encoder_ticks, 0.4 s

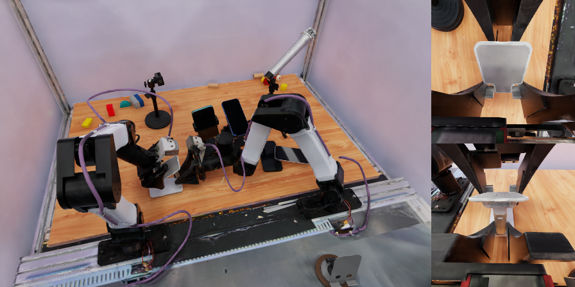R joints 57 127 46 76 -34 -2, 191 152 43, -2 100 -8, 100 2 0, 21. L joints -5 72 40 -50 39 81, 190 205 63, 3 -64 -77, -100 -3 -2, 66. Camera -403 163 779, 69 -16 -70, -23 -97 0
2693,3490,2569,2914,1657,2022,21,1986,2866,2498,1475,2493,2965,66

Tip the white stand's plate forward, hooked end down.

2693,3490,2569,2914,1657,2023,0,1990,2897,2458,1525,2541,2974,26
